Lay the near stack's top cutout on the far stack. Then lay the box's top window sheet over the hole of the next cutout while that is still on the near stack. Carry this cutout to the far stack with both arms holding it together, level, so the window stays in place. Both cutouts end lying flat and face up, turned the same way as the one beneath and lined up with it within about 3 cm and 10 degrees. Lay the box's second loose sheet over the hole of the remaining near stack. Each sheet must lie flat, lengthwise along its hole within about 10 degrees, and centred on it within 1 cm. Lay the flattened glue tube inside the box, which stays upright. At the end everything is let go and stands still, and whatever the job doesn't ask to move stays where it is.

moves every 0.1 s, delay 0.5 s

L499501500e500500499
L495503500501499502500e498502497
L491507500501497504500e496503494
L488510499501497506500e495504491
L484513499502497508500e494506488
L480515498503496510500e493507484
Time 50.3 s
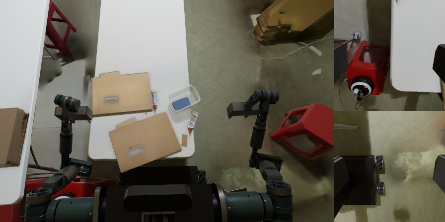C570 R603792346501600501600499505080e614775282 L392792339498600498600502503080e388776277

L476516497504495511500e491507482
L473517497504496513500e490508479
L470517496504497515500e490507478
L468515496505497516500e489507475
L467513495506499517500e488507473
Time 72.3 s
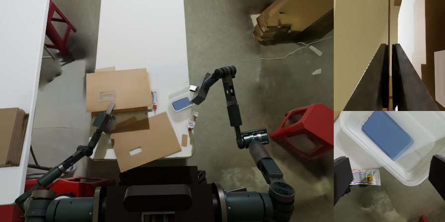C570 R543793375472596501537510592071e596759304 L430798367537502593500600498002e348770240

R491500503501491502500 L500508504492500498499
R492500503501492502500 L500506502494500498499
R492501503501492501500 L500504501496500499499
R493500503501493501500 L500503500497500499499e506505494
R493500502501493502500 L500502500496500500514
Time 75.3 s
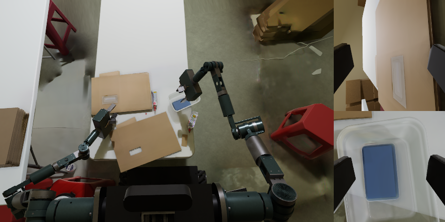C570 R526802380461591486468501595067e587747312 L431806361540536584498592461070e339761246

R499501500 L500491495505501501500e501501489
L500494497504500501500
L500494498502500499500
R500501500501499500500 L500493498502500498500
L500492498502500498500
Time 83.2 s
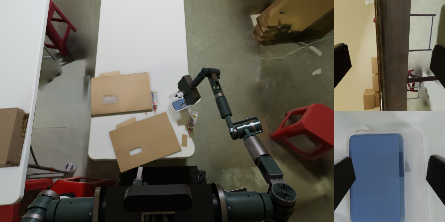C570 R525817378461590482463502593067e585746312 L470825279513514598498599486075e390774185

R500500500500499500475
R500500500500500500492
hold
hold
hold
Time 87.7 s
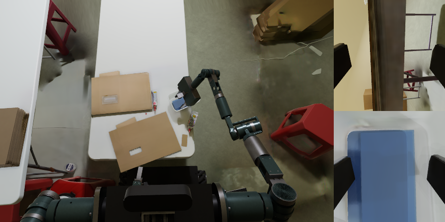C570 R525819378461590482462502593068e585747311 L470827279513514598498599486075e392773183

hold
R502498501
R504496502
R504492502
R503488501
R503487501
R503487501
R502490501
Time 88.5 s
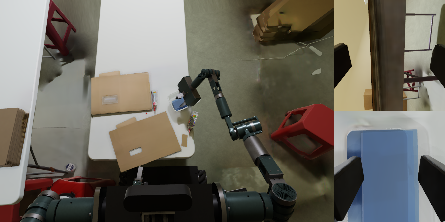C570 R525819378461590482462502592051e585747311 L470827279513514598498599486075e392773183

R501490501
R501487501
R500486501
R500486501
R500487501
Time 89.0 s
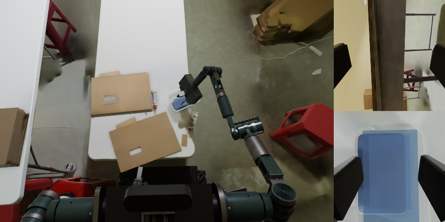C570 R527813378461590482462502592051e587747312 L470827279513514598498599486075e392773183

R501487501
R501486500501500500500
R500486500
R500493500
R500492501
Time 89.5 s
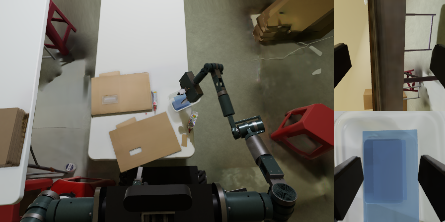C570 R527806378461590482462502592051e587746312 L470827279513514598498599486075e392773183

R500488500
R500486500501500501500
R500487501
R501487501
R500486500
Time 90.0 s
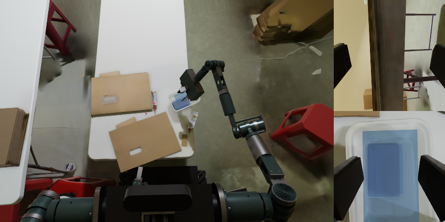C570 R527800378461591483462501592051e588745313 L470827279513514598498599486075e392773183

R500486500
R500486501501500500500
R500492501
hold
hold
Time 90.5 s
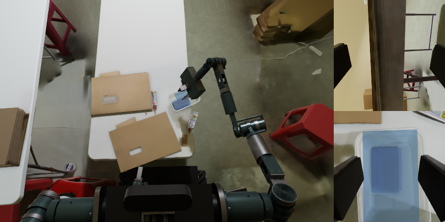C570 R527793378461590483462501592051e589744314 L470827279513514598498599486075e392773183

hold
hold
R496501499e499501499
R484502496501501499500e497501499
R468503491503501498500e494502498
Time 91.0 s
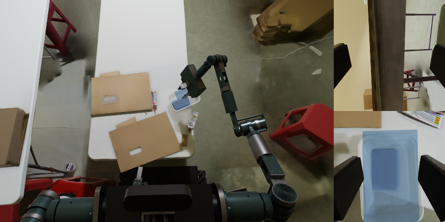C570 R527788379461591484461499592051e589743314 L470827279513514598498599486075e392773183

R454504484504500498500e490502497
R442506476504500498500e487501497
R434508467503500499500e485500497
R430509455503499500500e485500496
R430512445e485500496
R433515435501498501500e485499496
R440517428500498501500e486499496
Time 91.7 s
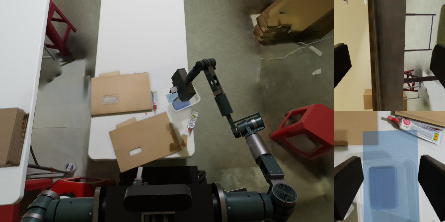C570 R512790373462592489464497593051e586744313 L470827279513514598498599486075e392773183

R451519425498498500500e487498497
R462519426497498500500e488498497
R473519432496498500500e491498498
R482517442496498500500e492498499
R490513458e495498499
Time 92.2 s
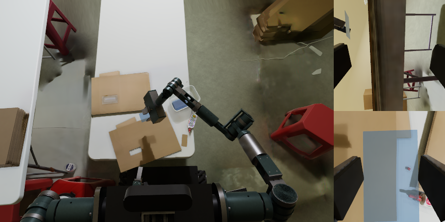C570 R475796344461592492464493593051e578744311 L470827279513514598498599486075e392773183

R495508475499500499500e496499499
R498503491e498500500
hold
hold
hold
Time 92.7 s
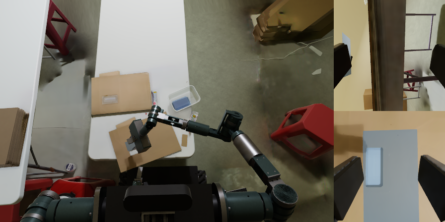C570 R459805308460591485462499593051e573743310 L470827279513514598498599486075e392773183

hold
R501506499
R501512498
R501513496500501500500
R502513496
R502514497
R501514498
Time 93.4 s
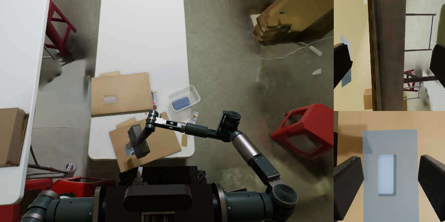C570 R458806303461591484462500593051e572743309 L470827279513514598498599486075e392773183

R501514498
R501514499
R500510499
R500507499
R500506499e500508495
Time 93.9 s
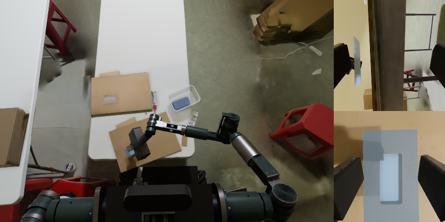C570 R458813302460591485463500593051e573746308 L470827279513514598498599486075e392773183

R500505499e500508495
R499503499
R500501500499501500513
R500500500500501500513
hold
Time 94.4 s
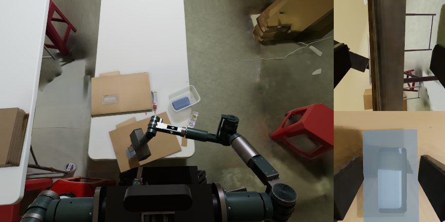C570 R459819302461591485463499593051e573748306 L470827279513514598498599486075e392773183

hold
hold
hold
R500496500
R500492500
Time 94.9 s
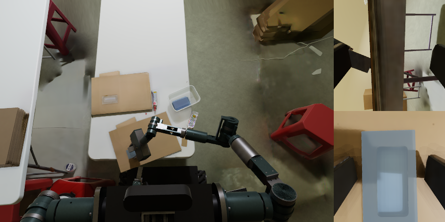C570 R459820302461591485464500593064e573750305 L470827279513514598498599486075e392773183

R500489500
R500486501
R499486501
R500486500
R500486500
R500490501
R499490501
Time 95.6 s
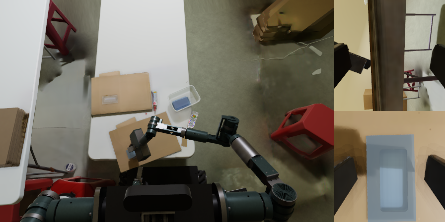C570 R459817301461591485464500593064e573749305 L470827279513514598498599486075e392773183

R500488500
R500486500
R500486500
R500486501
R499486501
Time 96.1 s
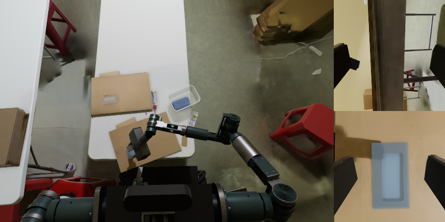C570 R459810301461591485464500593064e573746307 L470827279513514598498599486075e392773183

R499486501
R500489500
R500495500
hold
hold
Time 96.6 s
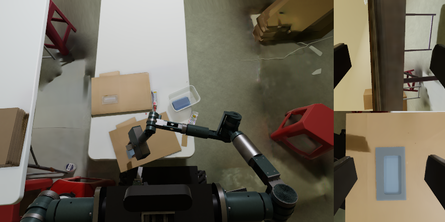C570 R459803301461591485464500593064e573744309 L470827279513514598498599486075e392773183

hold
R499500498499500501500e501502499
R496498490495500503500e502508496
R492496480491500505500e502515492
R489493472488501508500e504521487
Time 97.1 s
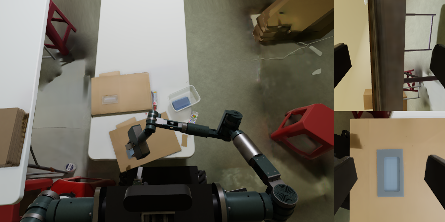C570 R459799301461591485464500593064e573743310 L470827279513514598498599486075e392773183

R486489465484502510500e506528482
R485484462481502512500e506532476
R484479462479504514500e507536471
R486474465476506516500e509539465
R488469470474507517500e510540458
R492467479474509517500e509539452
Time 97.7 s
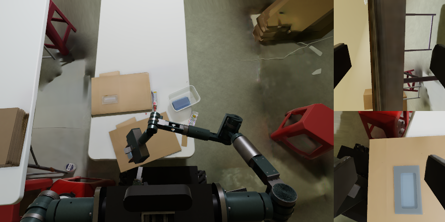C570 R455796291452583472464511593064e574750305 L470827279513514598498599486075e392773183

R497466489473512517500e511537446
R503468499472514517500e512534440
R510474508473516517500e512529435
R517482517473518515500e513524430
R525492523473519513500e513518428
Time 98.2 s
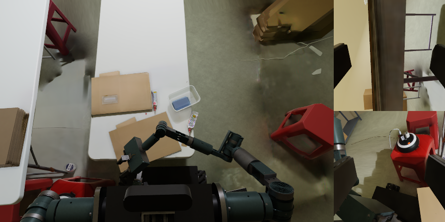C570 R448781273429547448465541584064e579769287 L470827279513514598498599486075e392773183

R533502526474521511500e513511426
R540513525476521509500e514504425
R546522523477522507500e513497427
R551530519477522504500e514490428
R554535512479520502500e513484432
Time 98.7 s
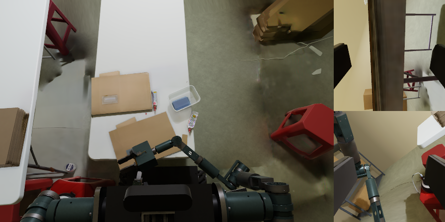C570 R453766278408496461470571564064e586784254 L470827279513514598498599486075e392773183

R555538505481519500500e512480437
R555539499483518499500e512476442
R554538493485516498500e511473448
R551535489486514496500e510472453
R547531487488512496500e510472460
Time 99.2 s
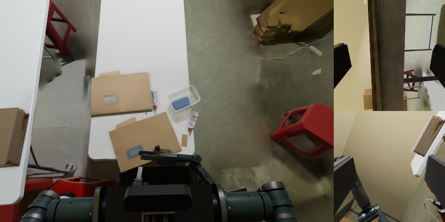C570 R477775292403476509481591537064e594784215 L470827279513514598498599486075e392773183

R542526485490510496500e509474467
R535521485491509496500e508476472
R528516487493507497500e506480479
R520511489495504498500e504486485
R511507494497502498500e503492492
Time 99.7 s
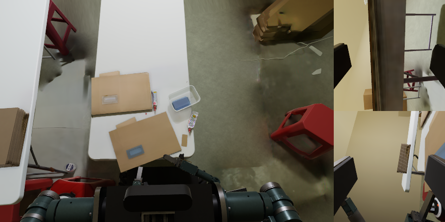C570 R506795291411487544493599513064e601771187 L470827279513514598498599486075e392773183

R504503497e501497497
hold
hold
hold
hold
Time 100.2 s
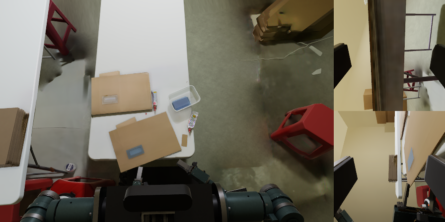C570 R522804286417499556499600501064e605761175 L470827279513514598498599486075e392773183

L501500506
L502501512
L502501514
L502501514
L502501514
L502501514
L501501512
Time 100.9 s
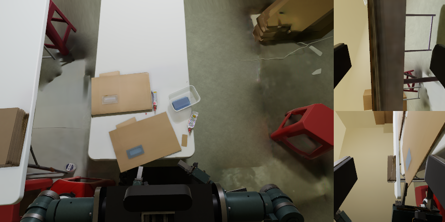C570 R522804285418500557500600500064e605760174 L471827281513514598498599486075e393774183

L501502512
L502503513
L502503513
L502502514
L502502514
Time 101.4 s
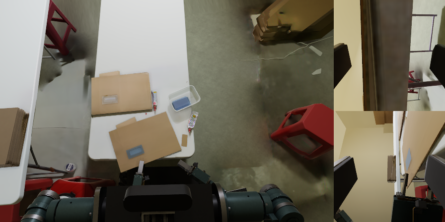C570 R522804285418500557500600500064e605760174 L472827288513514598498599486075e394776187

L501504510
L501505508
L500507504
L500508501
L500505495
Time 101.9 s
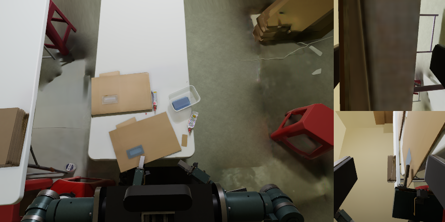C570 R522804285418500557500600500064e605760174 L473829295513514598499599486075e396778190

L500502490
L500501487
L500501486
L500502486
L500502486
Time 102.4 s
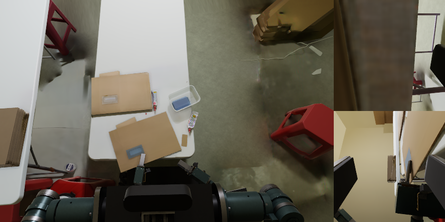C570 R522804285418500557500600500064e605760174 L473831298512512598498599488076e397780193

L500501486
L500501488
L500501490
L500501492
L500499495
